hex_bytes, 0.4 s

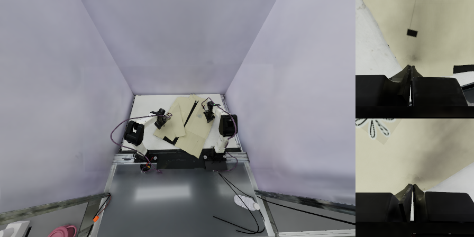R 310 912 509, 0 99 17, 96 -5 28, 0. L -191 913 432, 5 99 14, 73 6 -68, 0. Camera 959, -1 86 51, 100 1 0

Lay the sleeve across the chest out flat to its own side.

81D80A87980484A802FFF8337EE87782282B804FFF
